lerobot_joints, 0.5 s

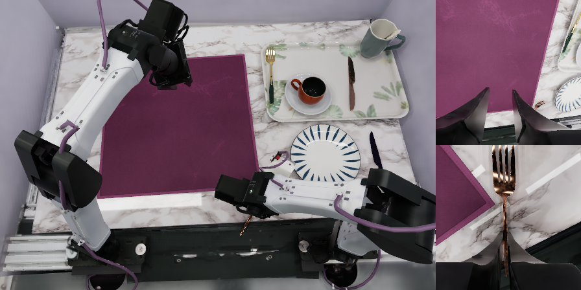R joints 66 93 46 -48 25 99, 124 -109 20, 35 -24 -91, -52 -85 2, 6. L joints -27 111 110 -60 -4 -36, 401 95 207, 46 -15 -88, 13 -97 23, 35. Camera -22 3 839, 36 0 -93, -2 -100 -1
{"right_j1.pos": 66.5, "right_j2.pos": 92.7, "right_j3.pos": 45.7, "right_j4.pos": -47.7, "right_j5.pos": 25.3, "right_j6.pos": 99.1, "right_grip.pos": 7, "left_j1.pos": -27.1, "left_j2.pos": 110.9, "left_j3.pos": 109.8, "left_j4.pos": -60.3, "left_j5.pos": -4.2, "left_j6.pos": -36.4, "left_grip.pos": 41}

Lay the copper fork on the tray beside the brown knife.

{"right_j1.pos": 66.5, "right_j2.pos": 87.2, "right_j3.pos": 53.6, "right_j4.pos": -59.9, "right_j5.pos": 25.1, "right_j6.pos": 99.7, "right_grip.pos": 0, "left_j1.pos": -27.1, "left_j2.pos": 111.0, "left_j3.pos": 109.8, "left_j4.pos": -60.3, "left_j5.pos": -4.2, "left_j6.pos": -36.4, "left_grip.pos": 41}
